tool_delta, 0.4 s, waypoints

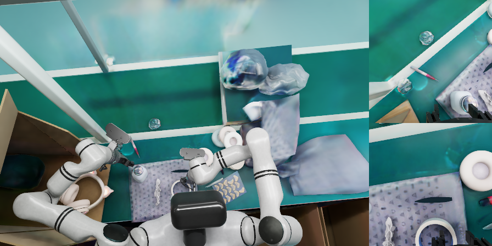R 13 1192 143, -9 100 -2, 100 9 -3, 44. L -255 1070 224, 10 98 14, 82 0 -57, 60. Camera 1272, -1 94 34, 100 1 0

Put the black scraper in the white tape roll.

R544651510490502482501 L500500500500500500499
